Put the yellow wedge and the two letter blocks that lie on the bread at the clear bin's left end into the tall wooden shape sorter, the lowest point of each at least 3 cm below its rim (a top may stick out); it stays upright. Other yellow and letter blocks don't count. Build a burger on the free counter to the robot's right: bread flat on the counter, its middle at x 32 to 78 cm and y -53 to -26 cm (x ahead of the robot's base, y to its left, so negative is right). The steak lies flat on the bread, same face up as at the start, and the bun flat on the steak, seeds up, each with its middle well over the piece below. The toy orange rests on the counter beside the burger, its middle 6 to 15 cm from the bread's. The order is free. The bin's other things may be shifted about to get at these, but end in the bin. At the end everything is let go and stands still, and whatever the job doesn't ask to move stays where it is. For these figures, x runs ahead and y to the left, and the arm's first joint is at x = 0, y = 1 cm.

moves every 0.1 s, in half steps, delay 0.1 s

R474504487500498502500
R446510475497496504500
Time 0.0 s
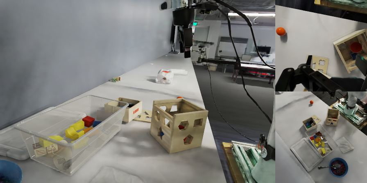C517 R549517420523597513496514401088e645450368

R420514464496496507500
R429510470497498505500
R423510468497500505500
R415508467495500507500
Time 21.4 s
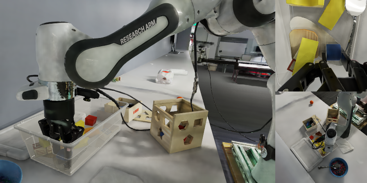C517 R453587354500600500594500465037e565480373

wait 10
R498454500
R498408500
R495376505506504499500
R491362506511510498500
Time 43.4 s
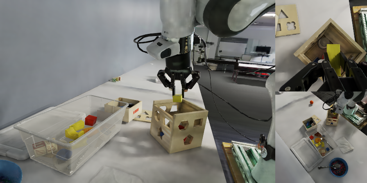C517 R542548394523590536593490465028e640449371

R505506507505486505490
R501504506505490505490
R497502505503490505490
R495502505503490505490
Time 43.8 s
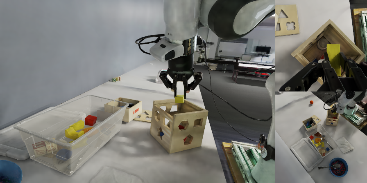C517 R543548394522590538594490467028e642449371

R495502505503490505490
R497502505503492505490
R501502504504496503490
R502500502
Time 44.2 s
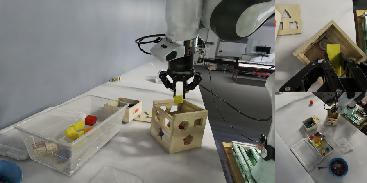C517 R542549394519590539595492470028e643450371

hold
hold
hold
hold
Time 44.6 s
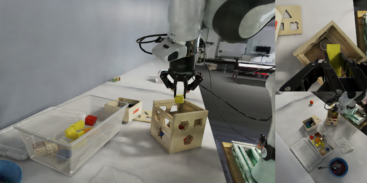C517 R543549394518590540596493471028e644450371

hold
R502530509
R505558517498504500490
R508568522
R511580527498506500490
R510584531498506500490
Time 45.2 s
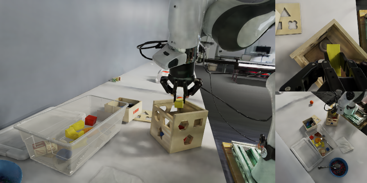C517 R544555396518590540596493472028e643450371

R509578528498506500490
R509572526500506500490
R506562522
R504554519
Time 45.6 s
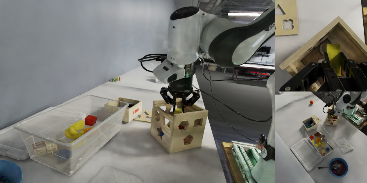C517 R545565400518590539596493472028e640449371

R503546517
R503536515
R502530513
R502526513
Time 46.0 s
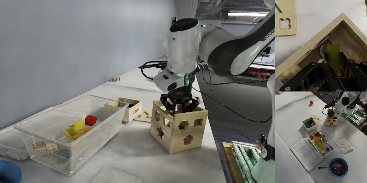C517 R546571401518590540596493472028e637449371

R500526512
R502526513
R501526515
R502522513
